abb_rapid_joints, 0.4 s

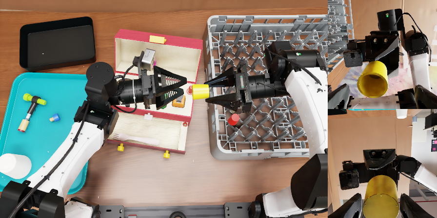R joints 0 97 83 -85 -78 83, 289 -85 292, -1 98 -22, -100 0 5, 34. L joints -17 83 48 32 67 -86, 298 -11 307, 9 -100 -1, -1 -1 100, 62. Camera 32 36 907, 33 -1 -94, -2 -100 1
T_ROB_R: MoveAbsJ [0.2,96.8,82.6,-85.3,-77.5,82.9], vmax, fine, tool0;
T_ROB_R: g_MoveTo 34.4;
T_ROB_L: MoveAbsJ [-17.1,82.6,47.6,32.1,66.5,-85.5], vmax, fine, tool0;
T_ROB_L: g_MoveTo 62.2;

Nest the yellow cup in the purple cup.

T_ROB_R: MoveAbsJ [0.1,95.3,82.4,-83.5,-79.8,84.3], vmax, fine, tool0;
T_ROB_R: g_MoveTo 30.1;
T_ROB_L: MoveAbsJ [-17.3,82.3,46.4,32.4,67.3,-86.9], vmax, fine, tool0;
T_ROB_L: g_MoveTo 63.2;
